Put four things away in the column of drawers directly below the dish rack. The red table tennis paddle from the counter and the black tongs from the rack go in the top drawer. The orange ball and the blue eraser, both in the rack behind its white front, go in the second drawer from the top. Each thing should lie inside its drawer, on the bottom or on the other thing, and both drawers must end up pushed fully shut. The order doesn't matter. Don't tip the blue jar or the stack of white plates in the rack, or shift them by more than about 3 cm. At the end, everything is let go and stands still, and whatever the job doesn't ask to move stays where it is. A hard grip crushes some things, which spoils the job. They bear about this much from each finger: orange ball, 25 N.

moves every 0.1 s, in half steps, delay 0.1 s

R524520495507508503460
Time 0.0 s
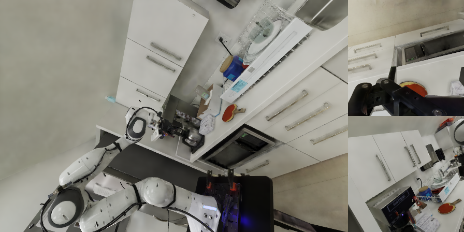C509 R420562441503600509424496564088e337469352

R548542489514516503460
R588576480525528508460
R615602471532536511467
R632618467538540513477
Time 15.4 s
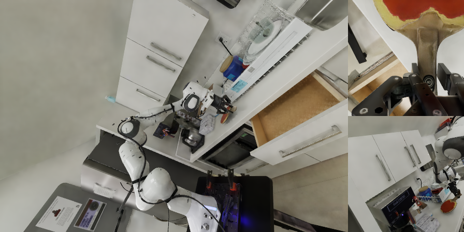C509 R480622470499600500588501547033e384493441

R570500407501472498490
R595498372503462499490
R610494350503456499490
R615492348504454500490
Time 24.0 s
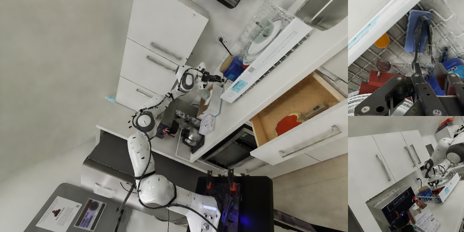C509 R516597517523596517470490595027e406507438

R532558522
R527532518499506497500
R526510517502506496500
R524502514502506496500
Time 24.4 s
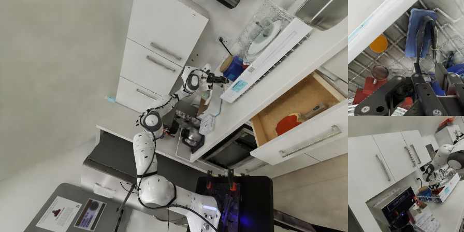C509 R517606518523596515470492595027e409515440

R521502513
R520504510
R517504511
R514498514
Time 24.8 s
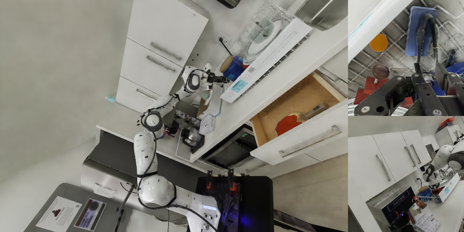C509 R519607518523596515472492596027e410516440

R511488515
R505484515
R501484509
R498490504
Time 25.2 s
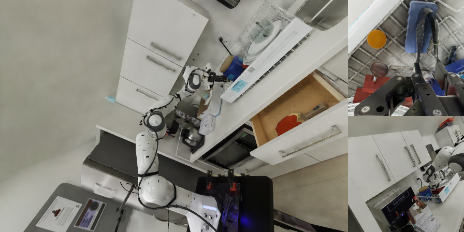C509 R520607519524596515472492596027e411519440

hold
R498502495
R498504495
R497502497
R497502497
R497502497
R497502497
R497502497
R497502497
hold
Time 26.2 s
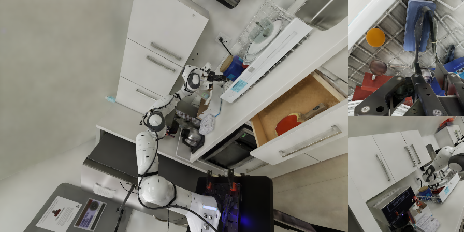C509 R521606520525596515472492596027e411519440

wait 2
R497496501
R497496501
R504518506
R509540510500498500500
R516560513
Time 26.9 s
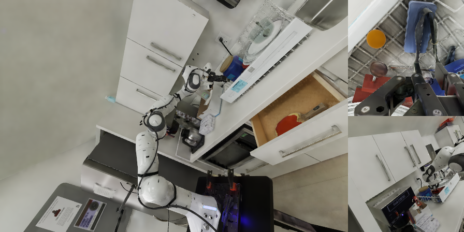C509 R520607520524596515472492596027e411520440

R524576514
R534582518
R537582519
R537570521
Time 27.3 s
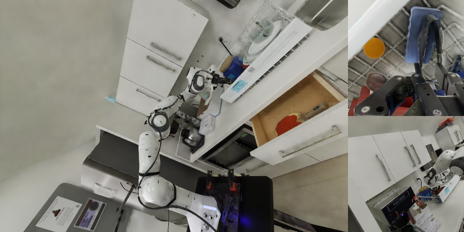C509 R520616520522596514472493596027e413526440

R531558524504500495500
R526546521504500495500
R521540522504500495500
R515536517
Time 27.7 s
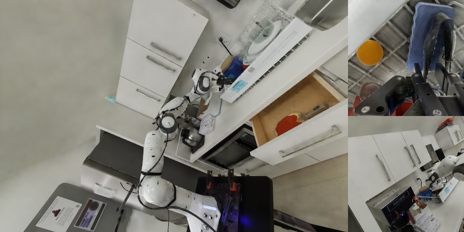C509 R523625521523596515471493595027e416536439

R511534511501502498500
R509524510
R509516510
R507508509
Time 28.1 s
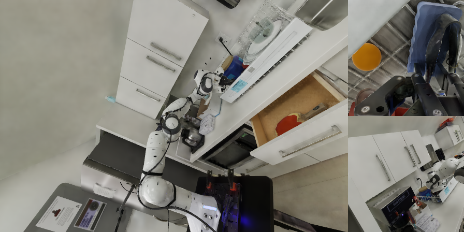C509 R524629521524596515470493595027e417540439

R505506509
R503504508
R504506506
R505502509503502499473
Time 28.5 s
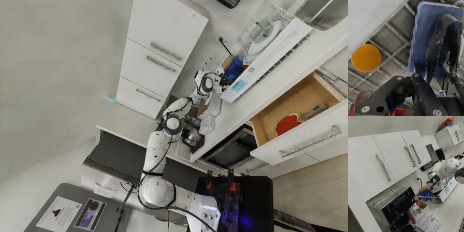C509 R524630521523596514471493595027e417542438

R506496511503500497473
R504494512503500499477
R499494513503498499487
R498494510501498498492
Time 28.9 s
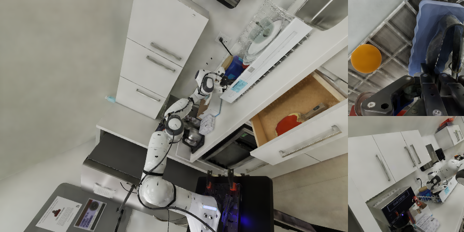C509 R525631521524596514472493596008e418544438

R500494506501500498492
R494468500500500500492
R489442495
R480410490
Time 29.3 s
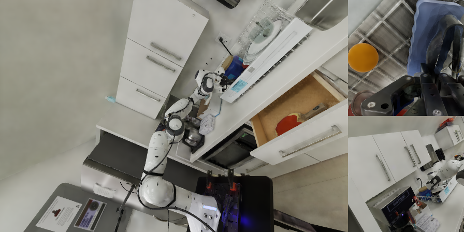C509 R525630522524596515471492595008e418545438

R471384482
R467366476
R463360470
R466358467
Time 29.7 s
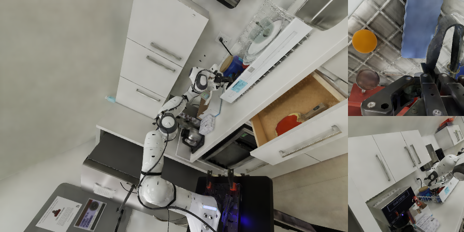C509 R524616524525595516472491596008e416533439

R469362464
R473386465495498502492
R476412464494498504492
R477450467494498504492
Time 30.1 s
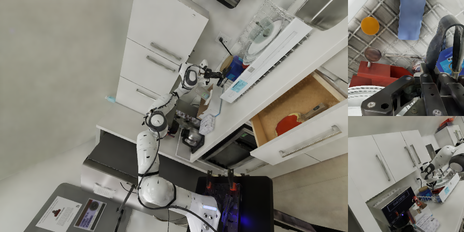C509 R523597524526595517472490596008e413520438

R480478468495498502492
R482494471495498502492
R483498474495496502492
R485494474496496500492
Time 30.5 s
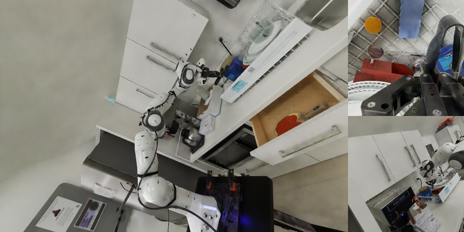C509 R522593523525596517473490596008e412516438

R486490477
R486494477
R488504476
R489522474
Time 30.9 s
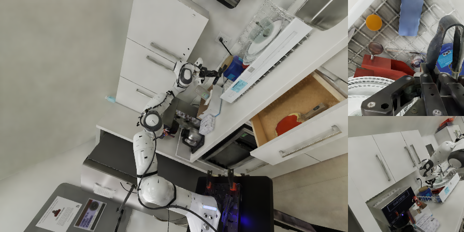C509 R521588523526595517470491595008e411514438

R493536474496502505492
R496540479496502505492
R498530488
R501514498
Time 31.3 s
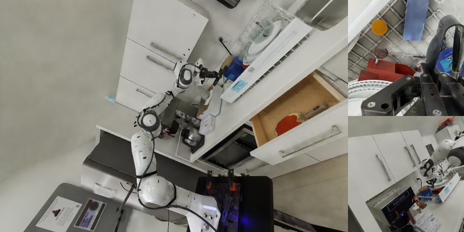C509 R520591519524596515471493595008e409511437

R503502508
R504498510
R504498510
R505498509
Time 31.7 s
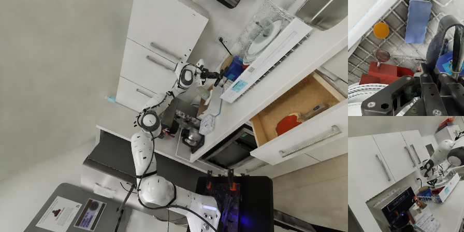C509 R519592519524596514471493595008e409511437

R506498507
R506500507
R505502504
R504504502
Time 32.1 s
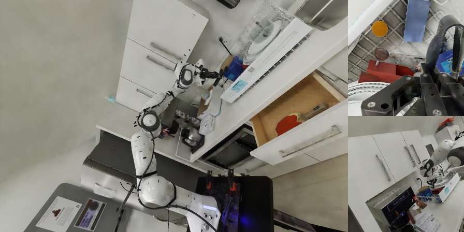C509 R520591519524596515471493595008e409511437

R503506499
R503504497
hold
hold
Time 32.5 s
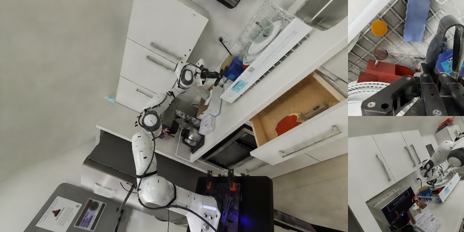C509 R520592520525596515470493595008e410512438

hold
R496498500
R496498500
R496500500
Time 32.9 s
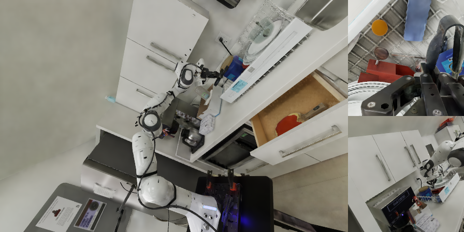C509 R521592520524596515471493595008e410513437

hold
hold
R485500479500506500492
R472498456500510500492
R454496427501514498492
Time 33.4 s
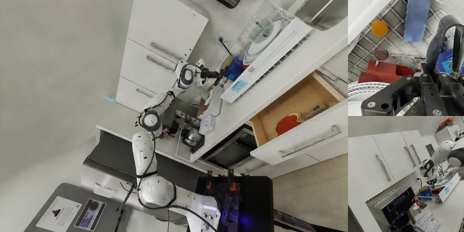C509 R520592519524596515472492596008e410511437

R438490404501516498492
R417484380503520499492
R401482365503522499492
R388486345503524499492
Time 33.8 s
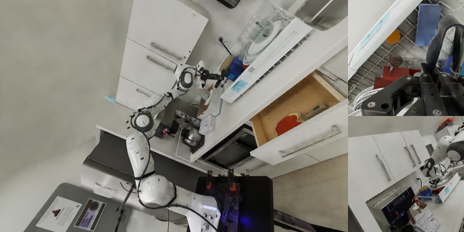C509 R517592509526596513480492598008e404502435

R379492330502526501492
R382510312502528501492
R387524301503530499492
R407544298503532499492
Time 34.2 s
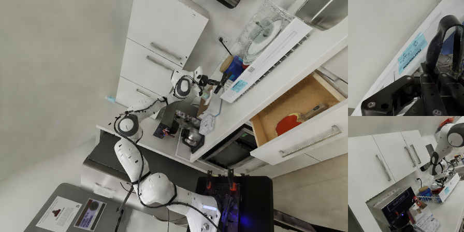C509 R509592488528595509495492600008e395486428

R421560300505534498492
R438570307505534498492
R449574313505534498492
R457582323506534496492
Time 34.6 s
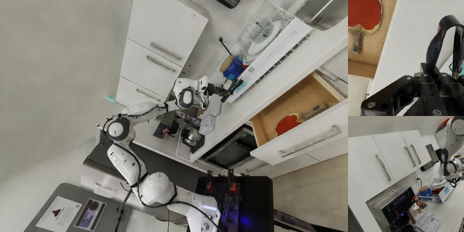C509 R503601459530595504514492599008e392479420

R465586330508534497492
R468604349506532496492
R472624366506526496492
R479650399502516494492
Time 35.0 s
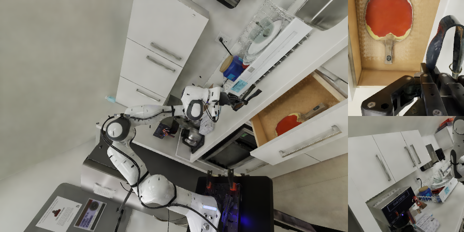C509 R501615433531595500534489594008e398480416

R484672422500510496492
R486686455
R492694482
R500678500500494496492
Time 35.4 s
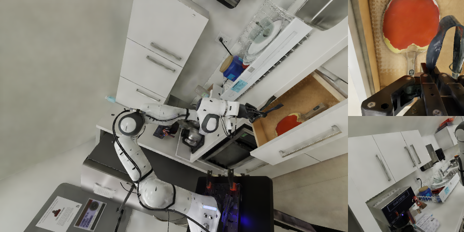C509 R498639420530595498542489590008e413491415

R508660507500494494492
R511622509499492493492
R513592510499492493492
R511564511499490493492
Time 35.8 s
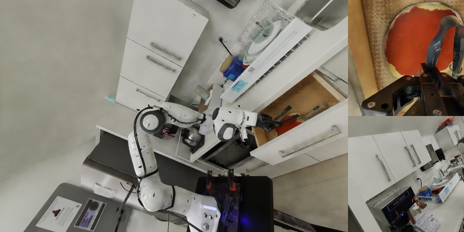C509 R497663419529596497543489589008e426508415

R510548513500492494492
R507526509500492494492
R506510507500492494492
R504500506500492494492
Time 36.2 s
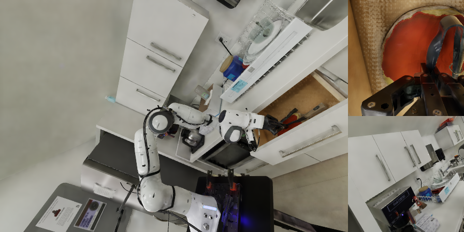C509 R498671420530595497543489589008e429516416

R500494506500490494492
R498492506500490494520
R495492507498490495520
R494492504499492497518
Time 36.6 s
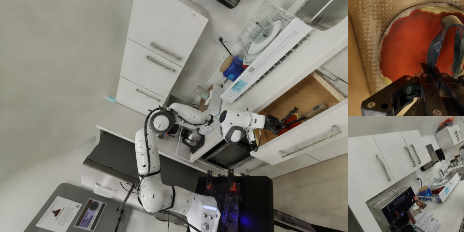C509 R499672420531595498543488589008e429518415

R491494501499494497508
R489494500
R491496496
R493496497
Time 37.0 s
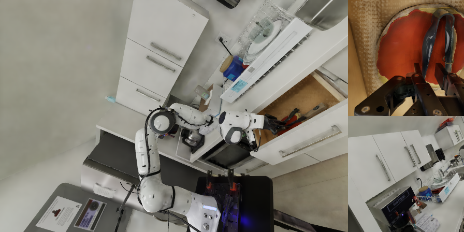C509 R499671421533594499539487591027e430518415

R496496498
R500494500
R500494500
R500494500
R500494500
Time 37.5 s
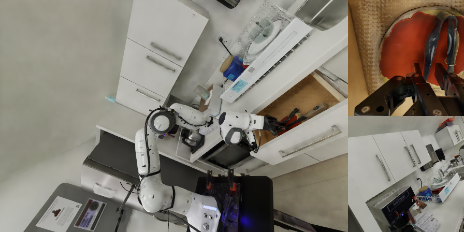C509 R498671421533594499539488591027e430518414

R499496502
hold
hold
hold
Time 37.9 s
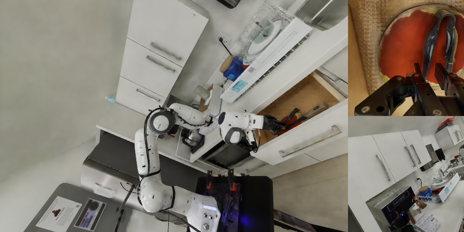C509 R498671421533594499539487591027e430516414

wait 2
R497468497506500507500
R496436494511500509500
R493394484522500515500
R492362473529498520500
R485362451530498523473
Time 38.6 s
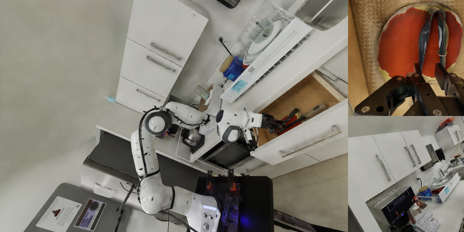C509 R499664421530595505540483590027e429510406

R481372434528498522473
R474400420526498521477
R469428416526498521488
R467450407526498521500
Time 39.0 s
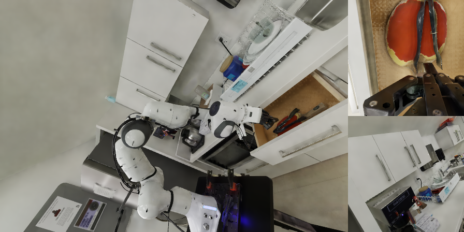C509 R499645411521596519542474587001e425494382

R471464396528498522500
R472486372530498521500
R473502353534500522500
R478536357533500520500
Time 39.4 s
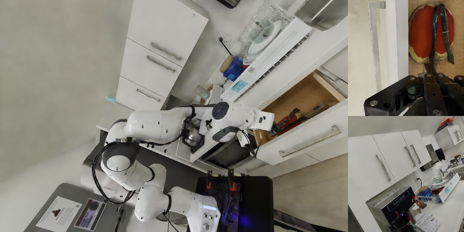C509 R493639394510594532544467584000e418489361

R490562371531502519500
R507614423523502512500
R520658467519502508500
R524690499511502505500
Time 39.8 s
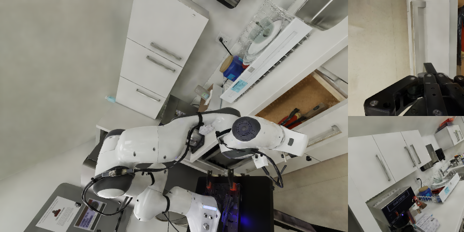C509 R488645372503590543546461580000e415495345

R525704512507502503500
R530680512
R532650511
R535600514
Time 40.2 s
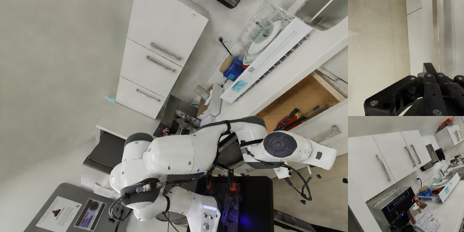C509 R488667374501588548546457578000e423512339

R538562518
R537536519496502500500
R536524523493502501500
R535522531496504500500
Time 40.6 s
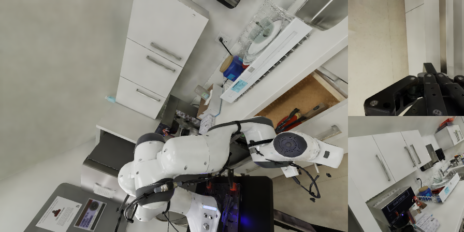C509 R491673378502587548545456578000e427520339

R535520542498506499500
R550518574504510491500
R565518606509512484500
R580516638514512476500
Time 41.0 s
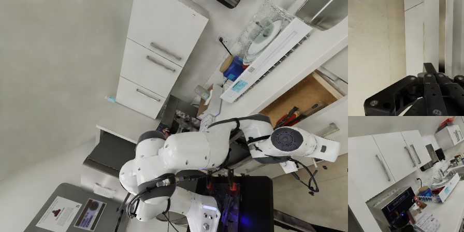C509 R494673382503588548543455579000e428521341

R587512658518512471500
R588510665523512470500
R589508663525512471500
R586510656524512473500
